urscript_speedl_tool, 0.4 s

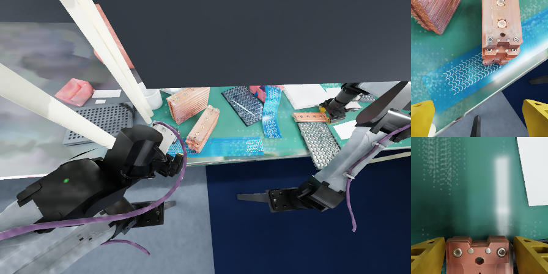R 694 533 394, 33 94 -4, 7 -7 -100, 60. L -99 402 136, 28 79 55, 89 0 -46, 81. Camera 557, 4 90 43, 100 -5 0

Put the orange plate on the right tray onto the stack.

speedl(in_tool([-0.029, 0.024, -0.030, -0.04, -0.05, -0.06]), a=5) # right
rq_move(202) # right
speedl(in_tool([0.000, 0.000, 0.000, 0.00, 0.00, 0.00]), a=5) # left
rq_move(31) # left
